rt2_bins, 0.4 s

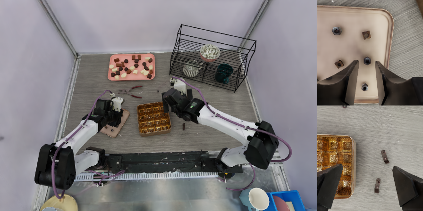R 275 -75 158, 74 8 -67, 15 -99 6, 88. L 231 249 32, 51 -22 -83, -38 -92 1, 30. Camera -133 0 939, 45 2 -89, 2 -100 -1

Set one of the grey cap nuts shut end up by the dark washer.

0 128 128 128 128 128 128 0 128 128 123 129 130 126 167
